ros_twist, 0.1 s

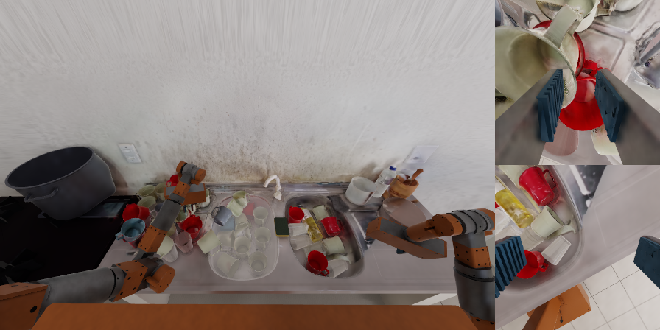R 351 -486 311, 30 -17 -94, -50 -87 0, 87. L 543 293 258, 11 18 -98, 30 -94 -14, 25. Base. Camera 56 1 925, 77 1 -63, 1 -100 -1

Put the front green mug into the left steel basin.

right_twist: {linear: {x: 0.000, y: 0.000, z: 0.000}, angular: {x: 0.00, y: 0.00, z: 0.00}}
right_gripper: {position: 0.088}
left_twist: {linear: {x: 0.008, y: 0.012, z: -0.054}, angular: {x: 0.00, y: 0.00, z: 0.00}}
left_gripper: {position: 0.026}
cmd_vel: {linear: {x: 0.000, y: 0.000}, angular: {z: 0.00}}
